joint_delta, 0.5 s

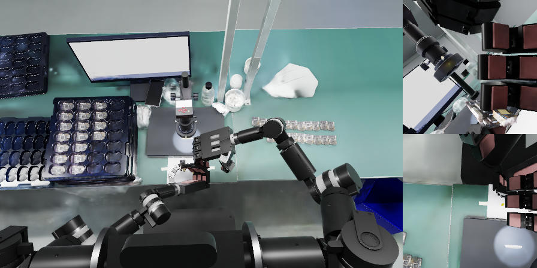R joints 146 -75 -137 -64 100 72 -62, 374 -145 221, -80 28 -53, 60 45 -66, 71, tips -30 89 163, -14 164 189, -20 188 165, -17 207 137. L joints 64 100 146 62 145 38 141, 432 -13 76, 64 21 -74, -37 93 -6, 0, tips -14 -101 156, -23 -89 112, -30 -107 89, -29 -126 65. Camera 60 -48 1466, 34 -2 -94, -4 -100 1

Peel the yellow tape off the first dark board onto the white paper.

R497455519531460496502499t500500500i499499500m500500500r499499500 L499501504489494489504500t500500500i500500500m500500500r500500500
